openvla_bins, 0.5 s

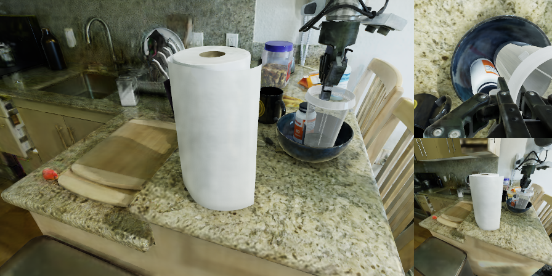R 288 -106 594, 1 90 44, -20 43 -88, 12. Camera 383, -2 -85 -53

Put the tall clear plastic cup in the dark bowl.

128 128 128 128 128 128 16
